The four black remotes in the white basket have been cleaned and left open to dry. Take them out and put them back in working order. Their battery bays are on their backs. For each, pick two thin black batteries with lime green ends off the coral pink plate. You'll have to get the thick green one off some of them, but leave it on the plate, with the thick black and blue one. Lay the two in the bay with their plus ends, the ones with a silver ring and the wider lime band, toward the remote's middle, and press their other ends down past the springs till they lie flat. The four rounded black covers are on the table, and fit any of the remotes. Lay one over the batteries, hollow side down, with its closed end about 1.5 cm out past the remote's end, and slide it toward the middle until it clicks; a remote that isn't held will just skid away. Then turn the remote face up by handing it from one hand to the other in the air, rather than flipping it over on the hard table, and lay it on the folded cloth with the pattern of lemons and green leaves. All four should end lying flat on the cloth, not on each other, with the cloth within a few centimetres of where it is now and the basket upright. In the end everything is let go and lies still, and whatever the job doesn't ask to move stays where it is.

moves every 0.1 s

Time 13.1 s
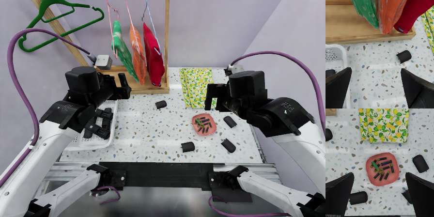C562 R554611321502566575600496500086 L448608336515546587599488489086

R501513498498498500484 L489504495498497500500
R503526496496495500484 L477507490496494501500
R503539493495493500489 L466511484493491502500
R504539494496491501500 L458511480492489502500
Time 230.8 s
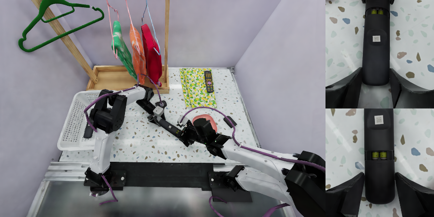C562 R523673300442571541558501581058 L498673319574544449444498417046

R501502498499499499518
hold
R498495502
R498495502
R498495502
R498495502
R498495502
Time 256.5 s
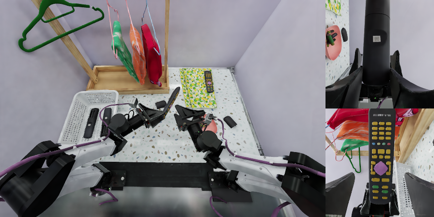C562 R513626318469501595502600500083 L497627313582501557498400505046

R501497500
hold
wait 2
R499504506498500500500
R496507513496500500500
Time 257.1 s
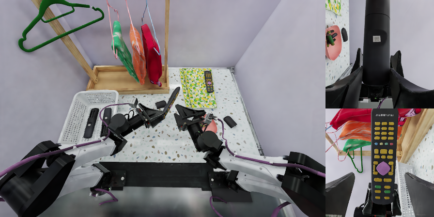C562 R513625318469500595500600500083 L497627313582501557498400505046

R494507517496500500500
R492509520496500499500
R492513518496499497500
R492513516497498497500
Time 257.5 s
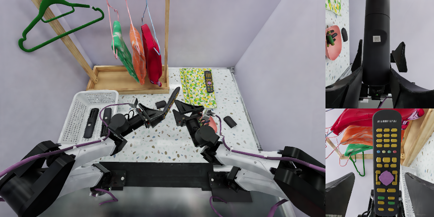C562 R512624324470500596498600499083 L497627313582501557498400505046

R493512515497498497500
R493511513497498497500
R494508509498498498500
R494508508498498498500
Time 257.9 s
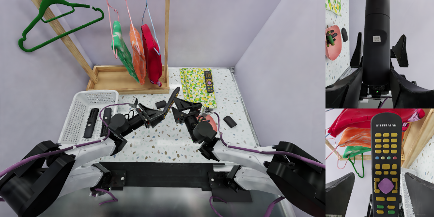C562 R510625327470501595499600499083 L497627313582501557498400505046

R495510509498498497500
R496510508498499497500
R496509509498499497500
R496509508498499498500
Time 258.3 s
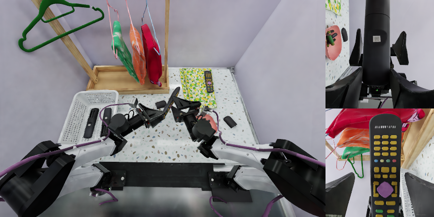C562 R510625329470501595499600499083 L497627313582501557498400505046

R496509507498499498500
R497510506498499498500
R498509504498499498500
R498507503
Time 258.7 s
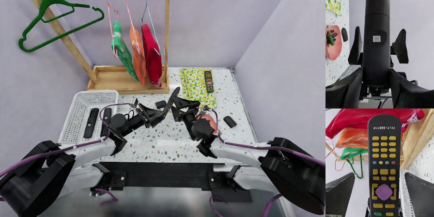C562 R509626330470501595499600498083 L497627313582501557498400505046

R499506503
R499507503
R499507503
R499507502
R499504500
